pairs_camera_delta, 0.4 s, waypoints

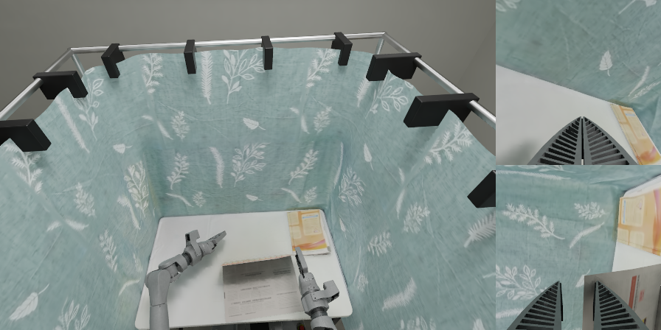R 212 377 1076, -13 -55 82, 13 81 57, 44. L -124 354 1309, 61 -25 76, 70 -29 -66, 0. Camera 1291, -2 -70 -71

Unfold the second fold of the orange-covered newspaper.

R: position x=-4 y=-53 z=+29 rotation rx=+1.0 ry=-0.3 rz=-0.2 grip=+1 | L: position x=-3 y=+0 z=+0 rotation rx=+0.0 ry=-0.2 rz=+0.0
